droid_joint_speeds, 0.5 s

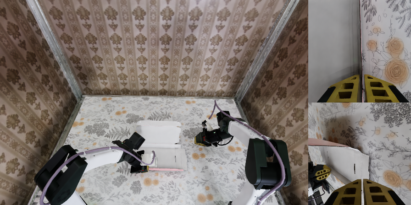R joints -2 104 69 -49 -42 2, 341 -205 89, 8 66 -74, -1 -74 -67, 0. L joints -37 96 49 -25 24 49, 221 53 31, -3 -49 -87, -100 1 3, 1. Camera -81 7 856, 67 2 -74, 3 -100 0

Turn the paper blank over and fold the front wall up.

[0.00, 0.00, 0.00, 0.00, 0.00, 0.00, 1.00, 0.00, -0.01, -0.02, 0.02, 0.01, 0.00, 1.00]
